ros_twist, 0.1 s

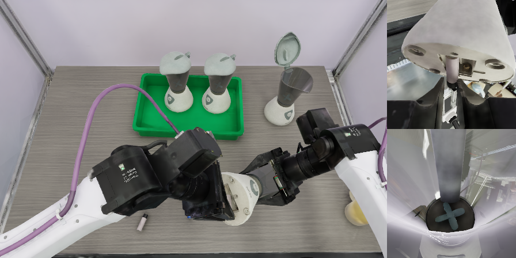R 195 -127 245, -7 68 -73, -89 -38 -27, 63. L 127 -61 300, 8 -61 -79, 3 -79 62, 13. Camera -3 7 850, 50 -1 -86, -1 -100 1

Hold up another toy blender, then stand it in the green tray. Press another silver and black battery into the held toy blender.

right_twist: {linear: {x: 0.000, y: 0.000, z: 0.000}, angular: {x: 0.00, y: 0.00, z: 0.00}}
right_gripper: {position: 0.022}
left_twist: {linear: {x: 0.074, y: 0.009, z: 0.038}, angular: {x: 0.02, y: -0.23, z: 0.14}}
left_gripper: {position: 0.000}
